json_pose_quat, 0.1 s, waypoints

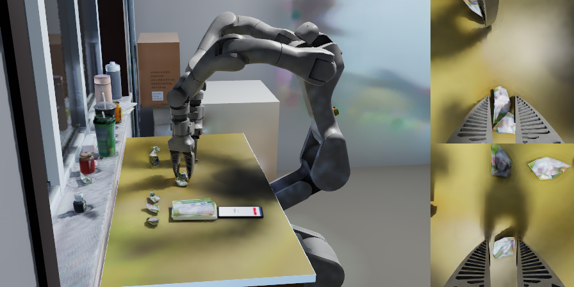R 441 -194 25, 6 1 -100, 14 -99 0, 56. L 484 -10 24, -3 -5 -100, -91 43 0, 47. Camera 531 1788 811, -9 -93 -34, -100 10 0
{"right": {"position": [0.441, -0.194, 0.025], "rotation": [0.004, -0.997, -0.069, -0.030], "gripper": 0.056}, "left": {"position": [0.484, -0.010, 0.024], "rotation": [0.024, 0.536, -0.844, 0.014], "gripper": 0.047}}

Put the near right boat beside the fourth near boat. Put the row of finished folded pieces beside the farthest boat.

{"right": {"position": [0.440, -0.196, 0.017], "rotation": [0.005, -0.997, -0.066, -0.030], "gripper": 0.058}, "left": {"position": [0.485, -0.011, 0.016], "rotation": [0.023, 0.533, -0.846, 0.014], "gripper": 0.048}}
